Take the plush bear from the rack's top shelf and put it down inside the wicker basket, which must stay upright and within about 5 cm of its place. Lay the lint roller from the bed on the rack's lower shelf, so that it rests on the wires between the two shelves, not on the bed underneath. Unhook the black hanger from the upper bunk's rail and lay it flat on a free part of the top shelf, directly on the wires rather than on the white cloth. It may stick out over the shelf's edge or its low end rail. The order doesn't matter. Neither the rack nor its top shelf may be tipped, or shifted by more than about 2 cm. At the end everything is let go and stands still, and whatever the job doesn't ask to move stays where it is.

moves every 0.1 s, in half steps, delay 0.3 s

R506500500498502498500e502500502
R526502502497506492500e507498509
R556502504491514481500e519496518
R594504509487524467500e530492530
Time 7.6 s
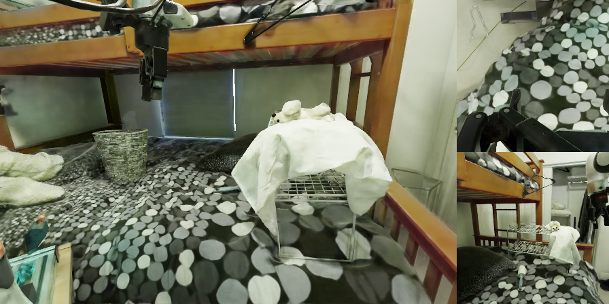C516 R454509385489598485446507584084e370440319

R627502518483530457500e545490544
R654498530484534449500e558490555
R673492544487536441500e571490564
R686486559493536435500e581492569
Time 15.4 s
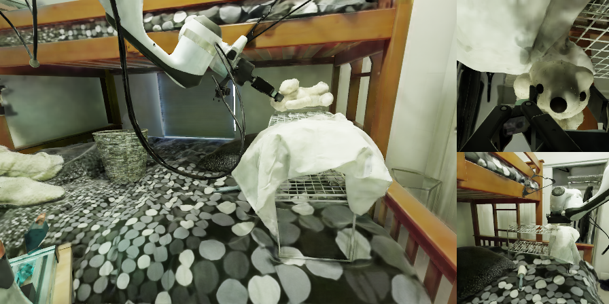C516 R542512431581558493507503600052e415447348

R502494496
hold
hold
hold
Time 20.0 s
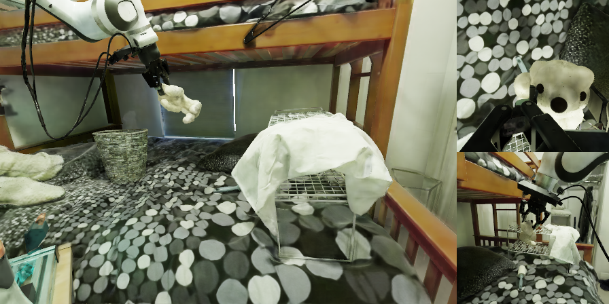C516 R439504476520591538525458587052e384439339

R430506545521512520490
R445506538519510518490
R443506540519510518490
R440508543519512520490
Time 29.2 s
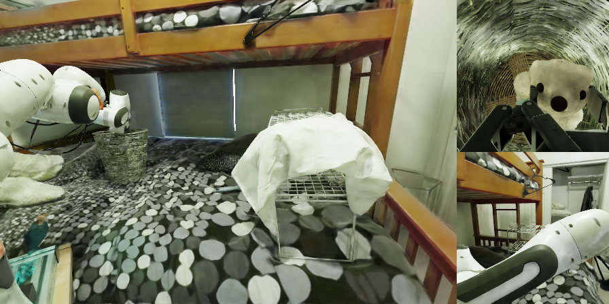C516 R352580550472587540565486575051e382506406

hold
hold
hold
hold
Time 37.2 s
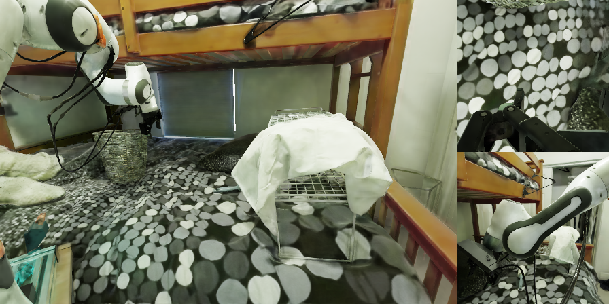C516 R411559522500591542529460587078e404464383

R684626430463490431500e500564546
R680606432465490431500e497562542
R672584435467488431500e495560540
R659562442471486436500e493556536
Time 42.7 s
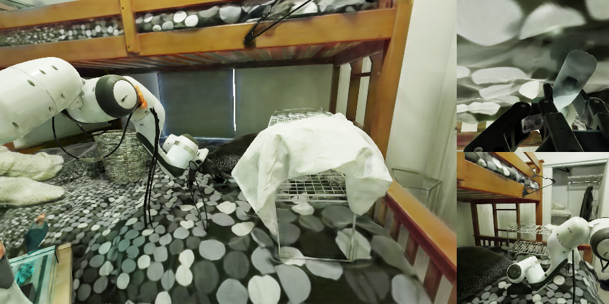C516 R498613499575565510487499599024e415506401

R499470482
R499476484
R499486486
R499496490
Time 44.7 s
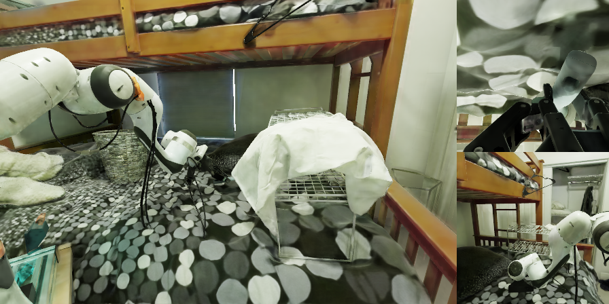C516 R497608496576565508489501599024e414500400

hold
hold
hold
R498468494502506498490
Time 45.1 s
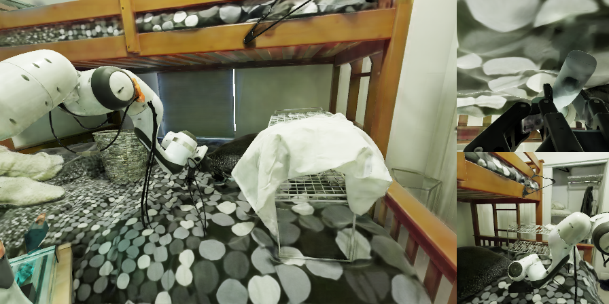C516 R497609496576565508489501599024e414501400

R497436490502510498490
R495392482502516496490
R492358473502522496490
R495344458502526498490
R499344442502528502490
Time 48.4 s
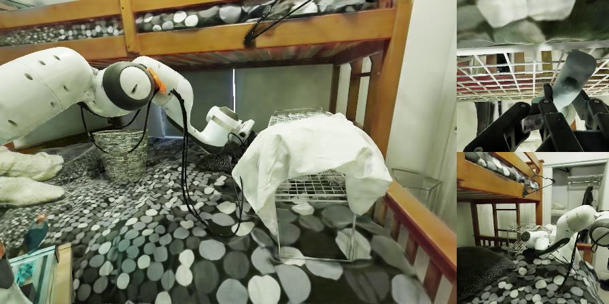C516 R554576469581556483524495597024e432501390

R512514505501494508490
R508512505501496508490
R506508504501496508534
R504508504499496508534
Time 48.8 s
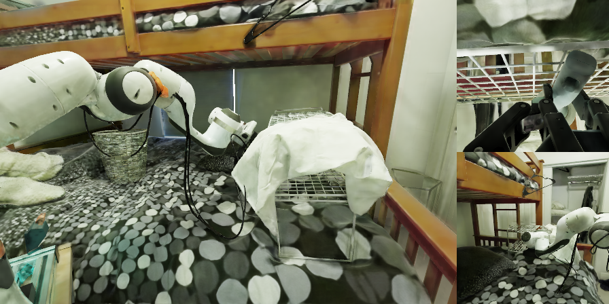C516 R556577469581556483524495597024e434504390

R504508504499496508534
R502510502499496508525
R502512502502498506516
R500510502502498504507
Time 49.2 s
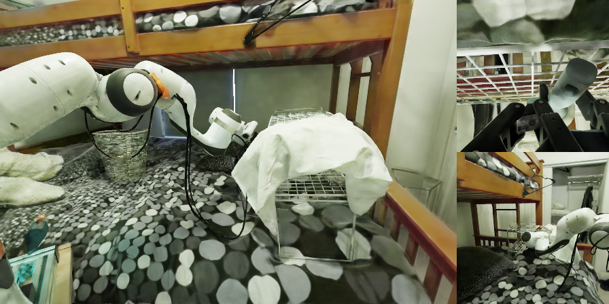C516 R557577469581556484523495597037e434504390

R498506502
R498502502
hold
hold
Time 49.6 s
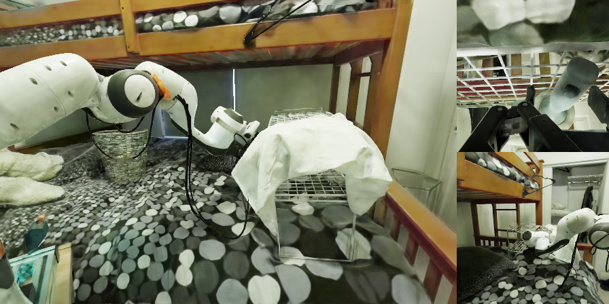C516 R557578469580558485522495597058e435505390

hold
hold
hold
hold
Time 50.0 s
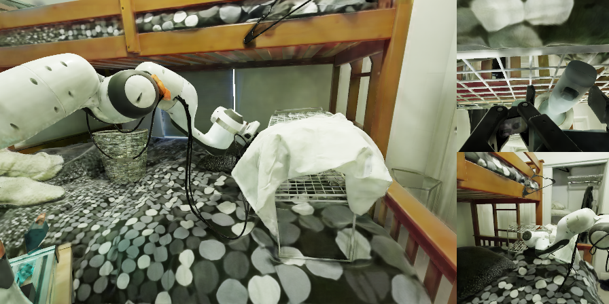C516 R557579470580559485522495598058e435505389

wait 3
R472490504
R443480512
R441480509
R423472508502502498500
R414466501
R404460495502504496500
R423464486500506496500
R423458480500506496500
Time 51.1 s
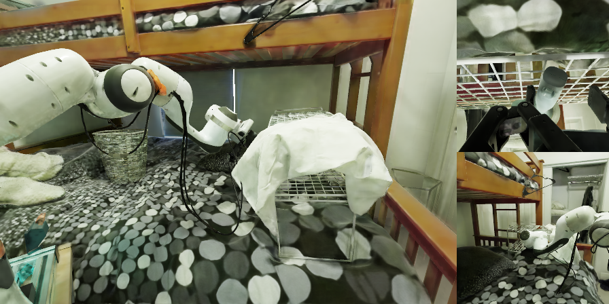C516 R551577474579560487520494598058e432502391

R421452478502506494500
R415446479502506494500
R430454474502506494500
R418432476507506492500
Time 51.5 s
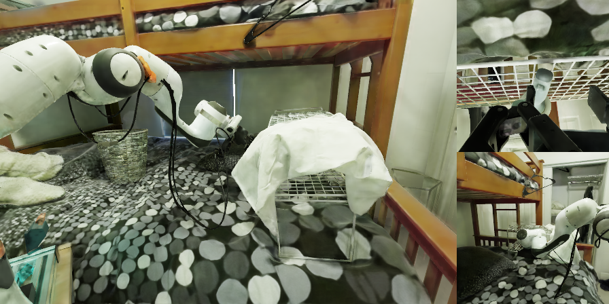C516 R539573478579560489519492598058e426492392

R408414477511506491500
R404386474517504489487
R402366470521504490487
R419350460525504488491
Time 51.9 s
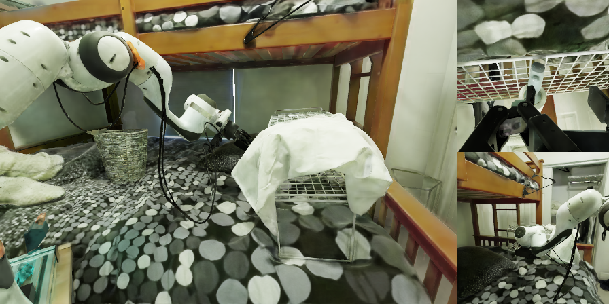C516 R528566481580560492519488597058e420483390

R436346451529504488500
R456346444531504488500
R470350444535502489500
R484352445537500489500
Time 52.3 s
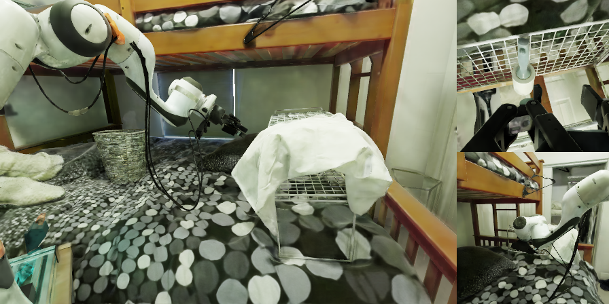C516 R517547483583556499518476595045e412470385

R492356447537498489500
R496358450539498489500
R498360452539498491500
R497360456539498491500
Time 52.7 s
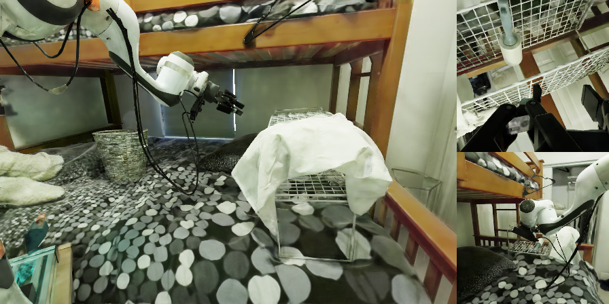C516 R515522480586551507516459590045e407457373

R499362458539496491500
R499362460539496491500
R501364460539496491500
R503364460539498491500
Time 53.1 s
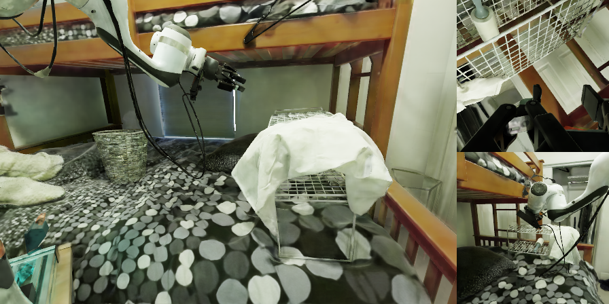C516 R517501476588544516513444582045e405450364

R505364462539498489500
R507366466539498489500
R510366471539496489500
R510390477533496493500
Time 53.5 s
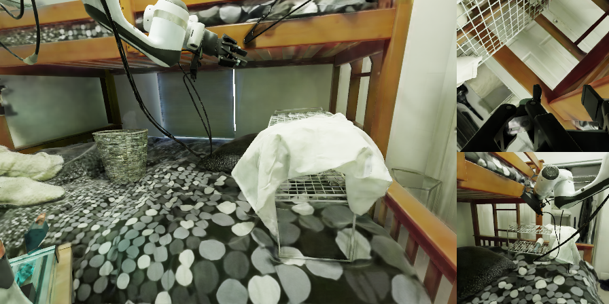C516 R518475472590534526508428569045e402445354

R510412481527498494500
R507452489518500495500
R504480496512500497500
R502500500508500499500
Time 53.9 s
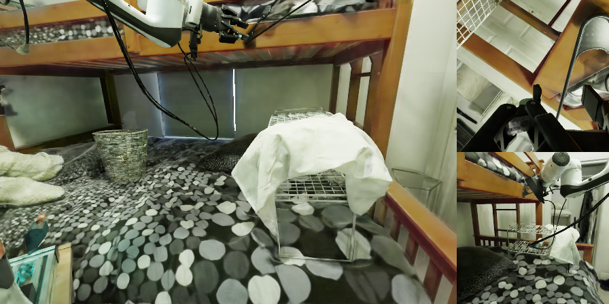C516 R520454468591525533503417556045e401443348

R502504500
R502506500
R502506500
R502506500
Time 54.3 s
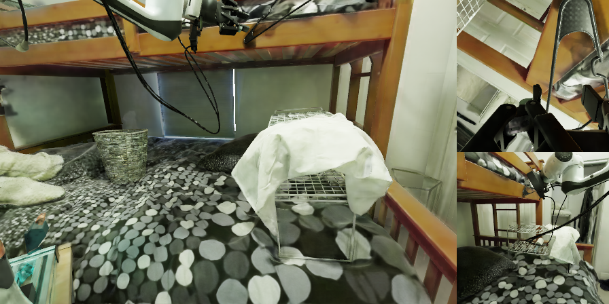C516 R520449467591523533502415552045e401442346

R502508498
R500508498
R500506498
hold
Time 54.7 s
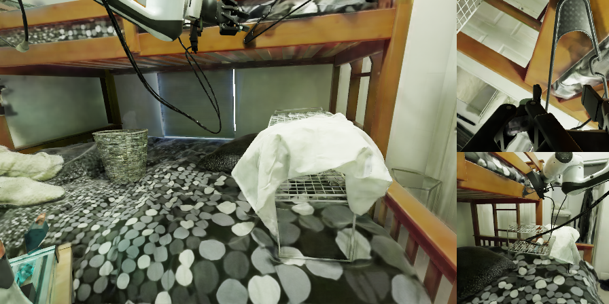C516 R520449467592522534502414550045e401442346

hold
hold
hold
R517506511498498500494
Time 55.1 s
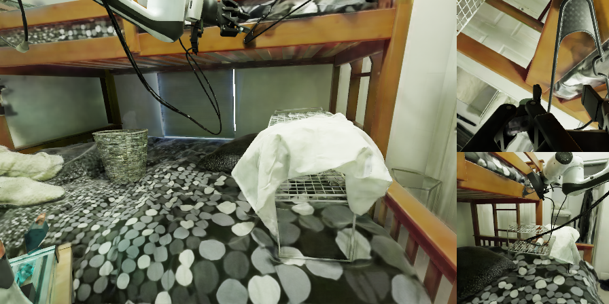C516 R520450467592522534502413550045e401442346

R536512523498498500494
R561518537
R580520548
R570512548
R569508545
R563502543
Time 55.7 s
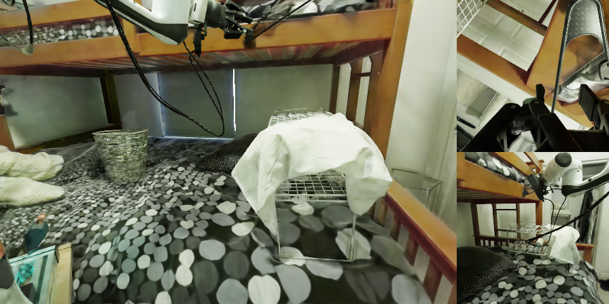C516 R524453468591522535502413550039e403444349

R557498537
R556496530
R542494523
R529492518
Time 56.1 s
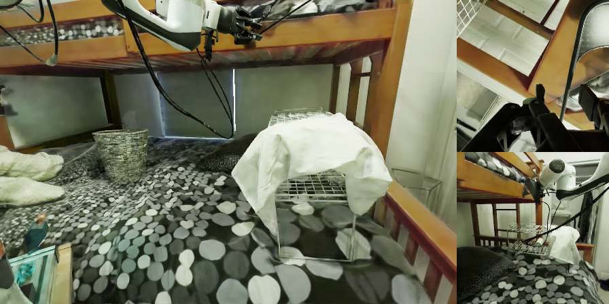C516 R532456473591522535502413550039e407448357

R519490514498498500460
R513490511498498500460
R511490509498498500464
R511492507498500500474
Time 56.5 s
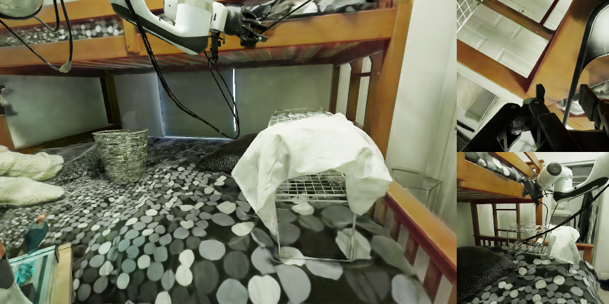C516 R537457475591522535502413550037e410450361

R511496507498500500484
R508502507498500502493
R504502506498500500493
R500500504500500500493
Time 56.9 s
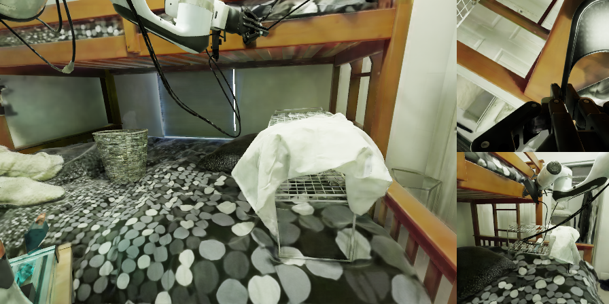C516 R538455476591522535501414550007e411451361

R498500504
R498498504
R498498504
R498498504
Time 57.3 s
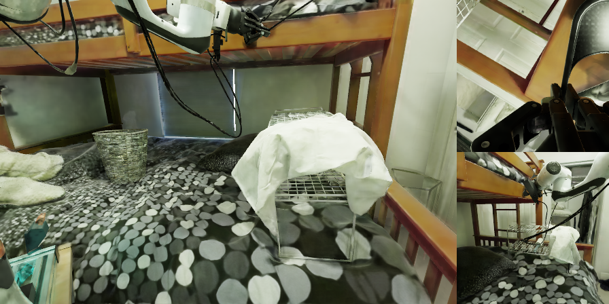C516 R539456476591522535502414551007e412451362

R496472500
R496444498
R496424498
R496404496
R496408496
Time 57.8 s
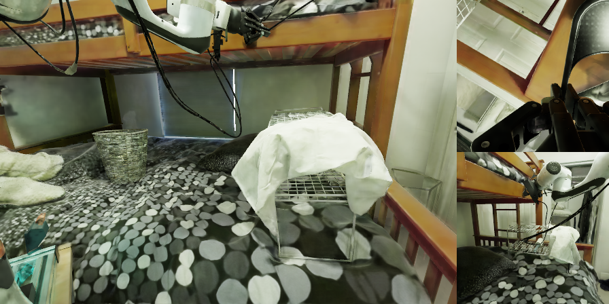C516 R539456476591523535502414551007e412452362

R499438490
R503478488
R505500486
R507504487
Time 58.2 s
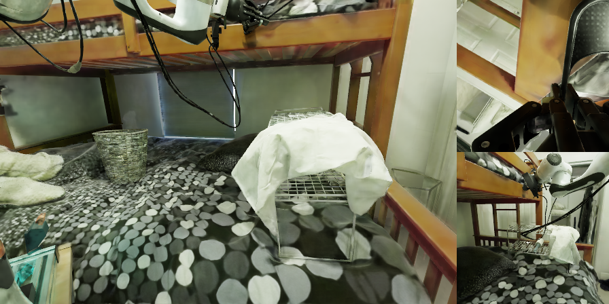C516 R538445477590522537501413550007e412452362

R507504487
R505502486
R501498490
R499496492
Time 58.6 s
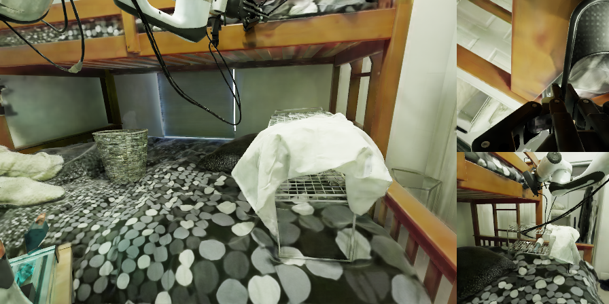C516 R538444477591522536501414550007e412452362

R496496496
R496498496
R496500496
R496500496
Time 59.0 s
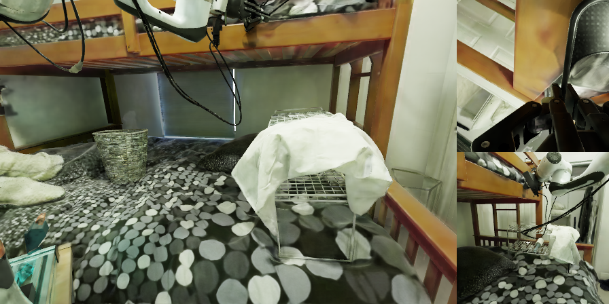C516 R539444476591522535501414551007e412452362

R496500496
R496500498
R496502498
R496504498
R498504498
R498504498
R490504469
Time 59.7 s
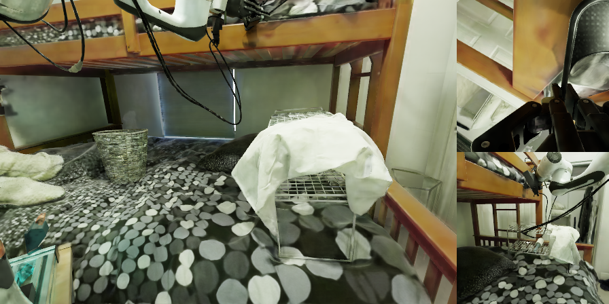C516 R538443476591522535501414551007e412451362

R481506440
R481502440
R476508426500498502493
R470516419
R467526411500496502493
R473524432
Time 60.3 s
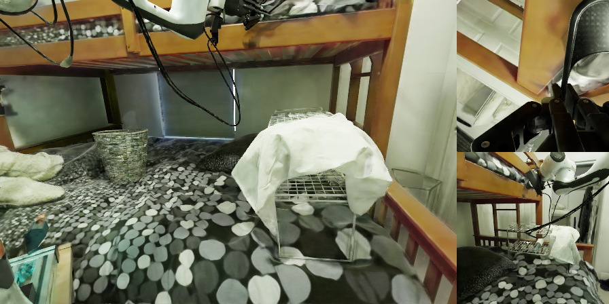C516 R538443471591523534502415552007e410449358

R471536432500494504493
R471546432498494506493
R470556427495492508493
R476544444498494506493
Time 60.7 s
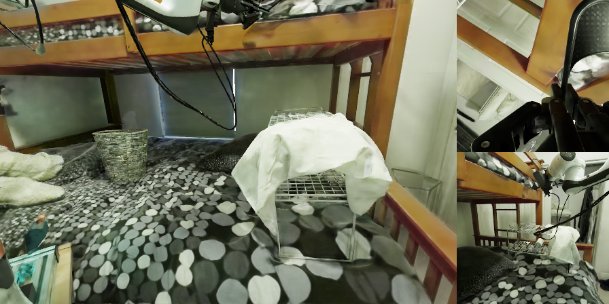C516 R535445459591525533503416554007e406444349

R478550446496492506493
R478558448491492507493
R480572444489490507493
R485556457492490505493
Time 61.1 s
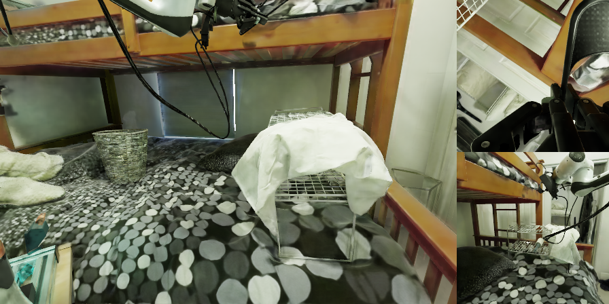C516 R531452449590530533506418557007e401441339

R487560461490490505493
R489566463487490507493
R489578461487490509493
R492560469491492507493
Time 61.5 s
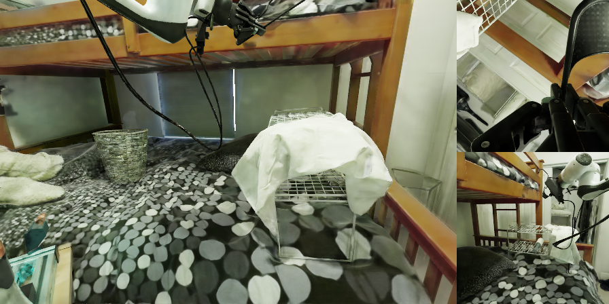C516 R529461442588535533509421561007e399440334

R494564471491492509493
R494568473489490509493
R494580471487490511493
R496562478491492509493
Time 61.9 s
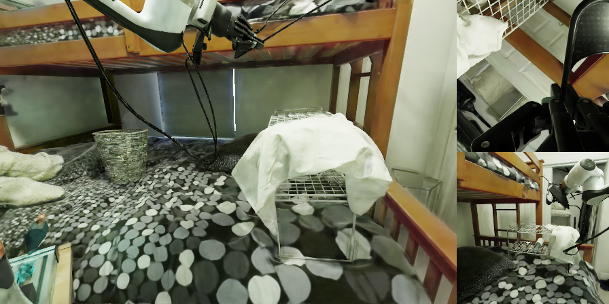C516 R527473437585542532510427568007e398439330

R497566482491492511493
R497570484489490511493
R499580484485490513493
R503562490489492509493
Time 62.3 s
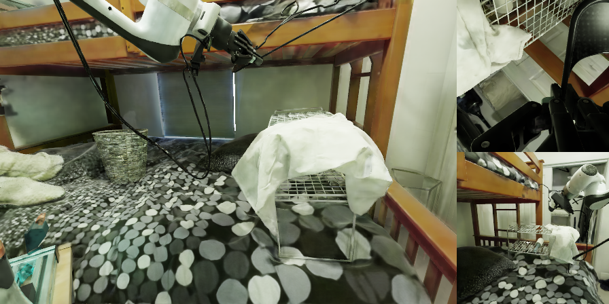C516 R526484433582549530512434574007e398439329

R508564507487490511493
R512570525485490515493
R515580535481490517493
R524578554477490516493
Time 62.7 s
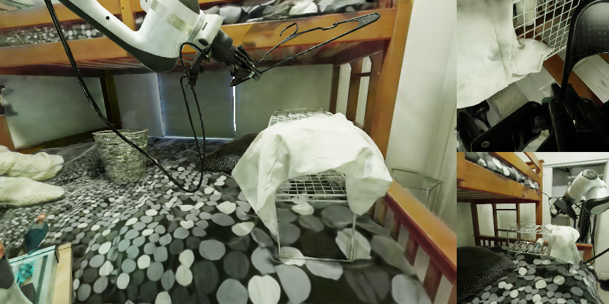C516 R524495430577557528514441580007e398439329

R533570569475490516493
R540558581473492514493
R549544592473492512493
R552538598473494510493
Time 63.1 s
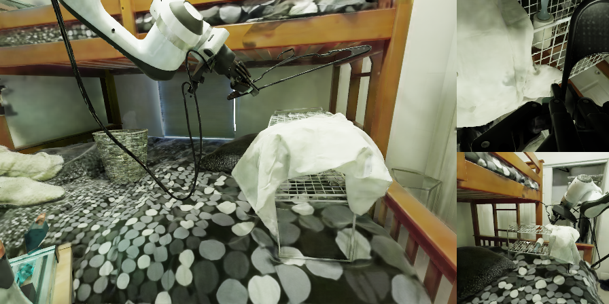C516 R522508433569567526515451586007e401440335

R554534605473494510493
R550520584481496507493
R552520584481496507493
R556524583479496506493
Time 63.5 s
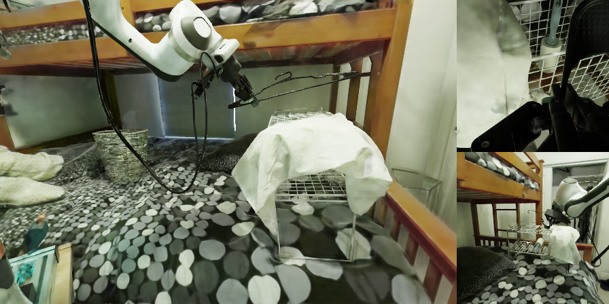C516 R524517444560577520514465593007e405444348

R557528591477496510493
R554520576481498507493
R558524583481496507493
R558528583481496507493
